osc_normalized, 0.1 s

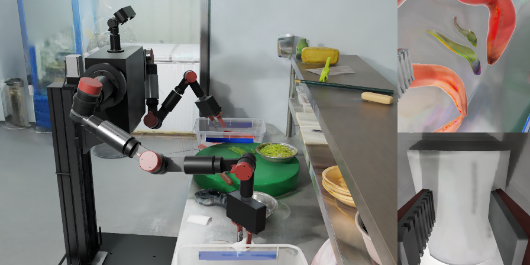R 536 -465 15, -1 0 -100, 69 -72 -1, 33. L 397 396 124, 53 0 -85, 50 -81 32, 70. Camera 527 -1774 875, -10 93 -34, 99 11 0

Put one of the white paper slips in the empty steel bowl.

[-0.025, 0.017, 0.004, -0.001, -0.003, -0.031, 0.08, 0.000, 0.000, 0.000, 0.000, 0.000, 0.000, -1.00]
